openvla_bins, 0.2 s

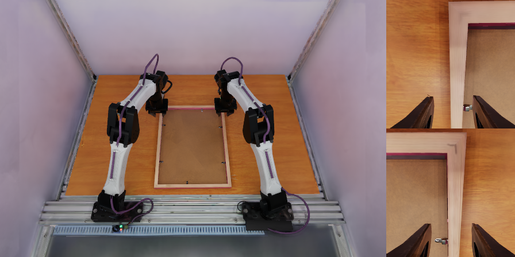R 152 -73 1102, 0 52 85, 100 0 0, 36. L -169 -69 1100, -1 51 86, 100 0 1, 36. Camera 967, 1 -51 -86

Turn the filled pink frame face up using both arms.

129 132 133 128 128 128 87 129 131 132 127 128 128 88
